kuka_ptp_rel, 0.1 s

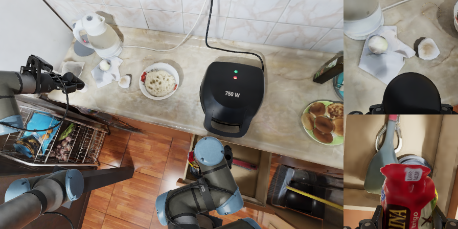R joints -56 -77 -144 -52 93 116, 299 -289 51, -9 -3 -100, -98 -15 9, 64. L joints -64 -75 -133 -41 71 41, 478 325 200, 47 -17 -87, -34 -94 0, 48. Camera 294 -250 814, 22 18 -96, 25 -96 -13

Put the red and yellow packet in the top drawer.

R: PTP_REL {A1 -4.67, A2 -3.34, A3 -0.80, A4 4.39, A5 -0.18, A6 -3.78}
R: GRIP(24.8)
L: GRIP(7.9)
